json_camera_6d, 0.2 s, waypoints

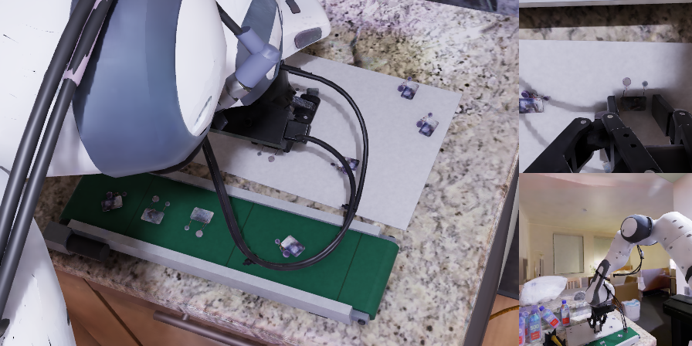R 15 -44 1035, 16 52 84, -91 -25 33, 39. Camera 863, -16 -52 -84
{"arm": {"position": [0.015, -0.044, 1.035], "rotation": [-0.381, 0.819, -0.430, -0.910, -0.250, 0.330], "gripper": 0.039}}

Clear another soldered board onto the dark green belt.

{"arm": {"position": [0.015, -0.044, 1.035], "rotation": [-0.382, 0.818, -0.430, -0.910, -0.252, 0.330], "gripper": 0.035}}
